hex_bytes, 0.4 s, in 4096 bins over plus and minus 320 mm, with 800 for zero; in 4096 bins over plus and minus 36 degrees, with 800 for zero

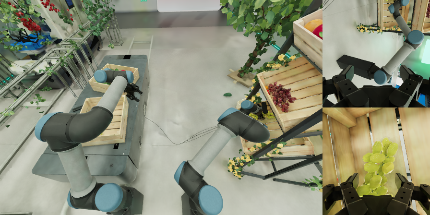R 880 909 669, 82 57 8, -13 33 -94, 67. L -172 630 631, 79 47 -40, 46 -88 -13, 85. Camera 978, -2 76 65, 100 3 0

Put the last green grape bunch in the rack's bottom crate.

7FE8096F0800800800347800800800800800800005
